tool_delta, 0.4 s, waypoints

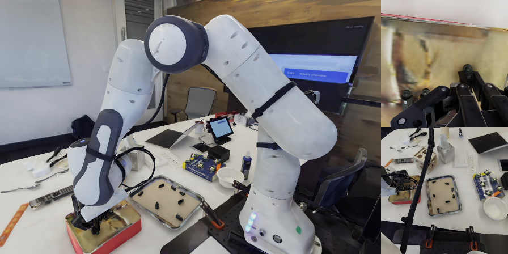R -308 589 494, 0 100 0, -60 0 -80, 14. Camera 664, 2 35 94, 100 -6 0

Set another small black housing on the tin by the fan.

R500500500500500500515
